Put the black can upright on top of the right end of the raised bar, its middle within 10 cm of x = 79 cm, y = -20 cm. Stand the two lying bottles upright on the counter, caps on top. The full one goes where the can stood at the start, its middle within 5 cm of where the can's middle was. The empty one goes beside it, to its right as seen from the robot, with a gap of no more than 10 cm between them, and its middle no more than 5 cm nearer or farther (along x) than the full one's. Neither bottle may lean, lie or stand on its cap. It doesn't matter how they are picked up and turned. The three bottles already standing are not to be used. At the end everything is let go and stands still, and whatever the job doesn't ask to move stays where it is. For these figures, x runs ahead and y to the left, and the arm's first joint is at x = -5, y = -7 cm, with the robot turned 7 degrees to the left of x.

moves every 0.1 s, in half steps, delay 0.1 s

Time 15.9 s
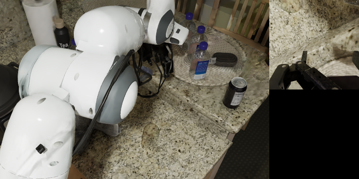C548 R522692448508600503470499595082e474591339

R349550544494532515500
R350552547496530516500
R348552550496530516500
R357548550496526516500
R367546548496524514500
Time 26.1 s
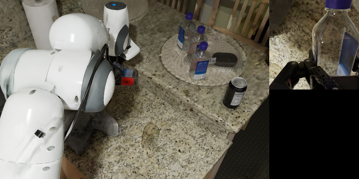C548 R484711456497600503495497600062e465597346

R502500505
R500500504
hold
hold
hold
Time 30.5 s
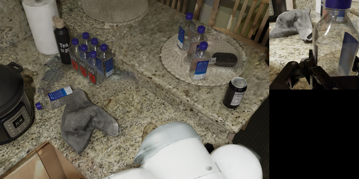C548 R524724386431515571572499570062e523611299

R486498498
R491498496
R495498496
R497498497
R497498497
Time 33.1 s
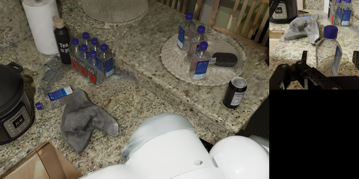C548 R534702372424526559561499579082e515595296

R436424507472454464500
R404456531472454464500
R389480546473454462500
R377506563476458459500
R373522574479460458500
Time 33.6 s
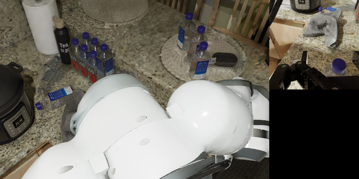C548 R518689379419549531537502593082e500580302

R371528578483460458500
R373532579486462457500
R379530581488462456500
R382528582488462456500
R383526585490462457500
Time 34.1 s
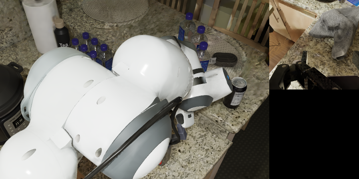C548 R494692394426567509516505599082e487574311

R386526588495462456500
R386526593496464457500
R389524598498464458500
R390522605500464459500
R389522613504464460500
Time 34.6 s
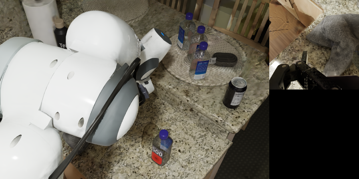C548 R466695409448584488492510599082e474574320

R387526622506464461500
R386532625508464462500
R382538628507464464500
R381540632508466466500
R380546634510468467500
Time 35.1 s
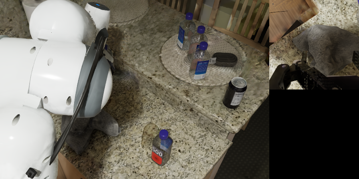C548 R442697425474595480472512595082e463579331

R383548633509468469500
R390550625508472471500
R398550617507474475500
R417548604507478479500
R432544593506482481500
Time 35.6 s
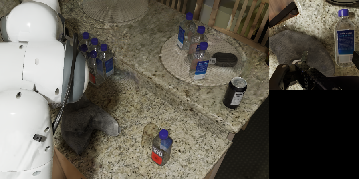C548 R421702440493598483458513590082e452590343

R454538576504488486500
R469532563503490488500
R484524548501494492500
R495520537502496494500
R501518529
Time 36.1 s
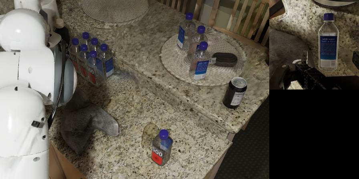C548 R413705449500599485453514587082e444600350

R503516523
R503516519
R501516518
R497514516
R496510514
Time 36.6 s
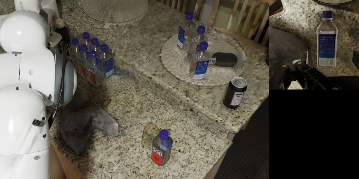C548 R413706450502599485453514587082e444602351

R498502510
R499496506
R501494503
R503494499
R502498496
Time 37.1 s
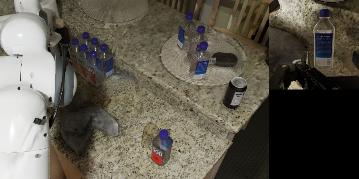C548 R413707453502599485453514587082e443605352

R500500496
R500500496
R500500496
R500500496
R500500496
R500500496
R500500496
R500500496
R500508496496500505500
R499514497493500510500
R498532499489502521500
R497548503484502532500
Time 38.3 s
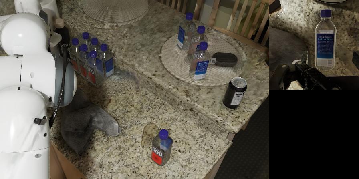C548 R413708451502599484453515587082e444606352

R498572506483502534500
R498588510487500531500
R495598511490500528500
R489596511494500524500
R486584512499500517500
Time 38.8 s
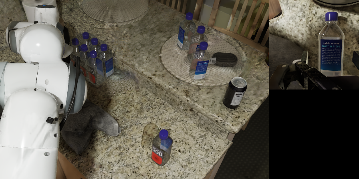C548 R415724448489596473452518586082e448615356

R487570516503500514500
R488556519505500513500
R489536521506500511500
R491530522506502511500
R492526523505502509500
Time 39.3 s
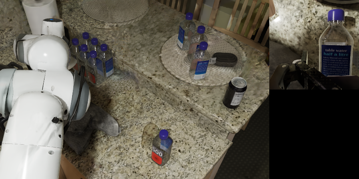C548 R415734447487595472451518585082e448622358

R495526522505502509500
R495528522505502509500
R495528522507500509500
R495528522507500509500
R495528522506500507500
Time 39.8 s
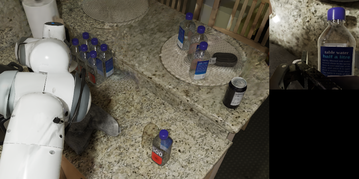C548 R415738446486595472451518585082e448624358

R498524521506500507500
R497518523506500507500
R496512524506500507500
R498508525506500507500
R496508524506500507500
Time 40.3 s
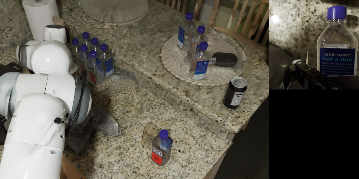C548 R415740446486595472451518585082e448626358

R497508523506500507500
R497508518506500507500
R496506514504502506500
R498504506
hold
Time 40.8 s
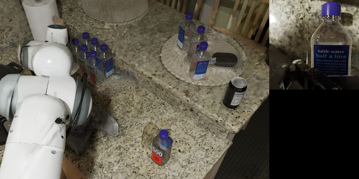C548 R414741449483595474451514586082e449628359

hold
R501496498
R499496497
R499496497
R499496497
R499496497
R499496497
R499496497
R501496498
R501496498
R501498498
R501498498499500497460
R502498496499500497460
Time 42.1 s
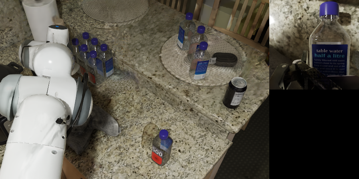C548 R414741449482595475451514586080e449628359

R502498496499500497460
R502498496499500497460
R502498496499500497460
R502498496499500497460
R502498496499500497460
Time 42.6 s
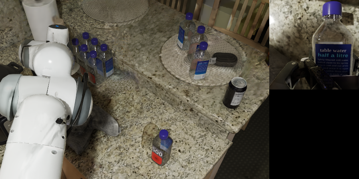C548 R414741450482595475451513586061e449627359

R502498496
R504484502
R508470508
R513440516498500499490
R516416524499500502490
R515388526499504508490
R513370525498508514490
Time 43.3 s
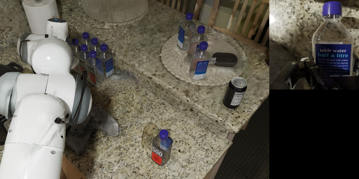C548 R415731452483595475451514586061e449624358

R506364516497512523490
R503368508497514527490
R501386503498512525490
R500404496499510523490
R498442490497506516490
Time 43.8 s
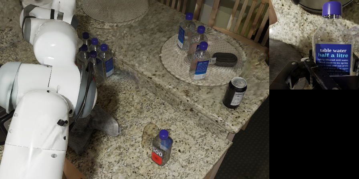C548 R417707455469592477457508590061e453615356

R497472488497502512490
R496492490497500507490
R495502491498500506490
R496502494499500506490
R499500497499500506490
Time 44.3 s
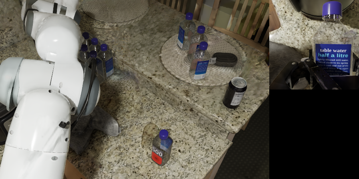C548 R416703454467591476458508590061e455612355

R500498500
R501496503
R501498503
hold
hold
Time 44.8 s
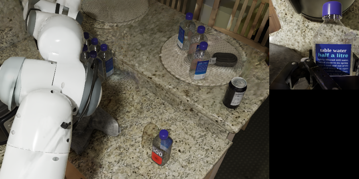C548 R416703454464590476458507590061e456611354

hold
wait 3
R517498492498504504490
R531494483497510507490
R561488463496518516490
R584482447496524520490
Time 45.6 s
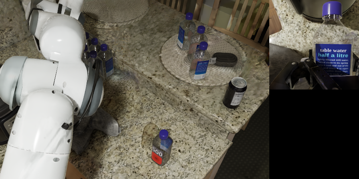C548 R419703452460589476461507592061e461608352

R606478424495530526490
R619474405494534530490
R617476389493536532490
R613478378495536533490
R599484370497538532490
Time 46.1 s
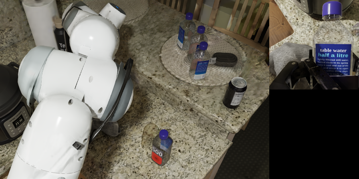C548 R441699438438577483480505598061e477596341

R588488366500538530490
R577492361501538529490
R570494360503538529490
R568494361505538528490
R569492364505538528490
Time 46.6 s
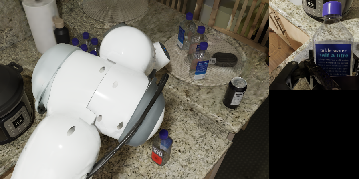C548 R459699413419559501504504600061e488583323

R570492367508536527490
R570488371510536528490
R572484372511536531490
R573482375513536531490
R575480375515534532490
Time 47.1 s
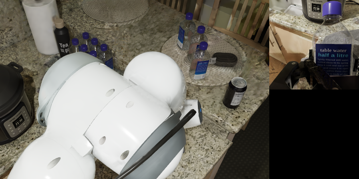C548 R474700387413542525529503596061e495577307

R577480381516534533490
R581480387519536532490
R587482392521536533490
R596490406523538534490
R606498419526538535490
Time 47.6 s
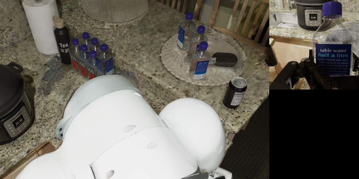C548 R489698361416522550552502586061e502579293

R618510442529538534490
R630518460532536533490
R647530487532534531490
R659538505532534531490
R666546523535532530490
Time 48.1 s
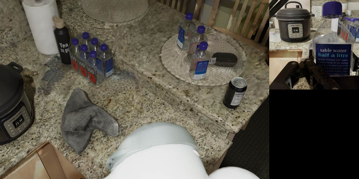C548 R511700351432499573573500568061e515591280

R669552533536532528490
R661556551535528526490
R651560564531524524490
R616554584524514519490
R585550597518504514490
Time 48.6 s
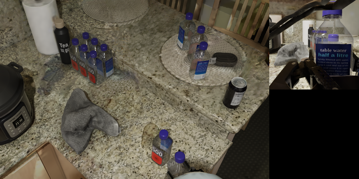C548 R537708359451479585587499550061e527613276

R555546586511498509490
R536550570507494505490
R524550545503492503490
R521550528500494504490
R517542516500494504490
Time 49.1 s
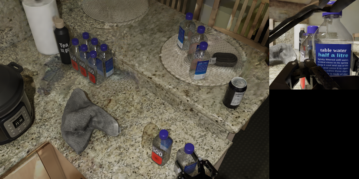C548 R543715370452473584587498549061e531627279

R516536509500496504490
R512528507500494504490
R509520508500494504490
R508516508498494504490
R506512507498494504490
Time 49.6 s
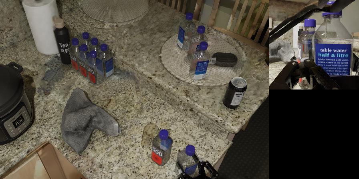C548 R544718370453473584588499548061e531631279

R506512507498494504490
R506512507498494504490
R504510506501494503490
R502508505
R499504502
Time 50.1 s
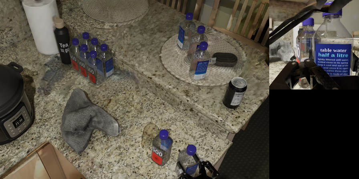C548 R545719372453473584587501549061e531633280

hold
R498498495
R499498493
R500496496
R500496496
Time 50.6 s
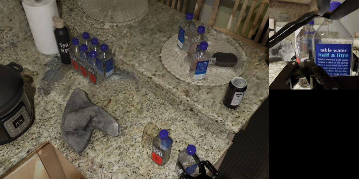C548 R544720372451472583586500551061e531635280

R500498496
R500498496
R499498497
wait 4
R498498499498500499527
R498498499498500499527
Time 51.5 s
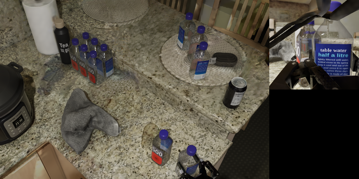C548 R545720371451472583586500551061e531635280

R498498499498500499527
R499498497498500499521
R499498497498500499512
hold
R508496486
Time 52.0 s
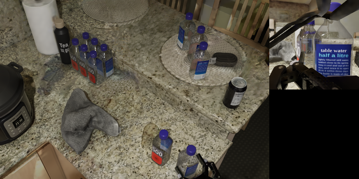C548 R545719371451472583586500551088e531635280

R515494474
R529484452
R540474432498500499500
R547458425493500497500
R550444423489500495500
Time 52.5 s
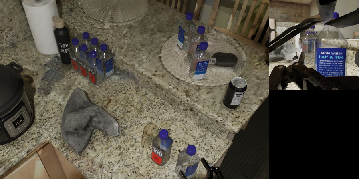C548 R548717364451473583586500551088e531632277

R540440437488498493500
R529440452488498493500
R515454470489498495500
R505466483493498497500
R497482492
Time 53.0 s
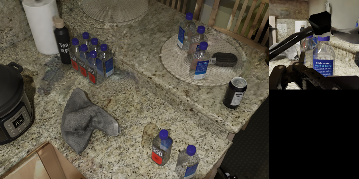C548 R557707352450482585586499550088e529621272

R494494499
R495502502
R497506503
R499506502
R501504503
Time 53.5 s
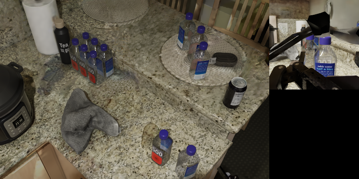C548 R556705352450482585586500551088e529618272

R503504503
R503504503
R503504503
R503504503
R503504503
R503504503
R503504503
R504504502
R504504502
R504504500
R504504500
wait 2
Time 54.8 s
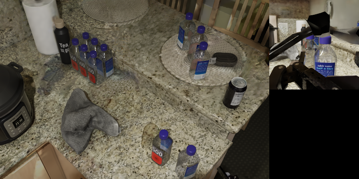C548 R556706352450482585586500551088e529619272

hold
hold
hold
hold
hold
